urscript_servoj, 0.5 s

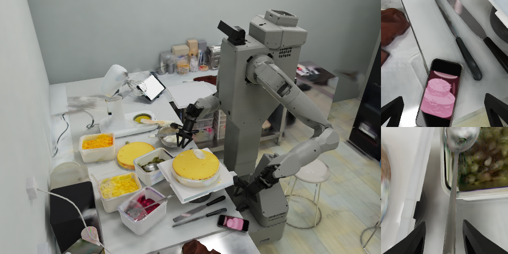R joints 0 -18 39 122 -72 -49 -54, 427 62 165, 52 44 -73, 27 -90 -35, 40. L joints -45 27 41 -117 5 35 51, 310 531 138, 61 -20 -77, -37 -93 -6, 89. Camera 900 1491 1321, -29 -77 -56, -94 35 0
servoj([0.0008, -0.3067, 0.6807, 2.1366, -1.2583, -0.8472, -0.9472]) # right
rq_move(143) # right
servoj([-0.7828, 0.4740, 0.7176, -2.0435, 0.0897, 0.6022, 0.8905]) # left
rq_move(2) # left

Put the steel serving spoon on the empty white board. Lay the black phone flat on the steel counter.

servoj([-0.0635, -0.3774, 0.7432, 2.1341, -1.3307, -0.7854, -0.9630]) # right
servoj([-0.7342, 0.4748, 0.6879, -1.9162, 0.0325, 0.5786, 0.9367]) # left
rq_move(0) # left
